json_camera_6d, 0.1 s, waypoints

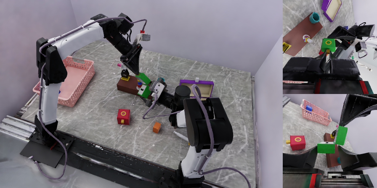R 22 -15 849, -83 -42 36, 47 -88 6, 74. L -19 -103 827, 68 62 40, 38 17 -91, 11. Camera 799, -1 -62 -78
{"right": {"position": [0.022, -0.015, 0.849], "rotation": [-0.294, -0.223, -0.930, 0.468, -0.882, 0.064], "gripper": 0.074}, "left": {"position": [-0.019, -0.103, 0.827], "rotation": [0.630, -0.767, 0.121, 0.379, 0.167, -0.910], "gripper": 0.011}}

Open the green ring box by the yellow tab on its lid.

{"right": {"position": [0.052, 0.005, 0.838], "rotation": [-0.300, -0.220, -0.928, 0.461, -0.885, 0.061], "gripper": 0.075}, "left": {"position": [-0.049, -0.096, 0.835], "rotation": [0.557, -0.761, 0.334, 0.591, 0.080, -0.803], "gripper": 0.000}}
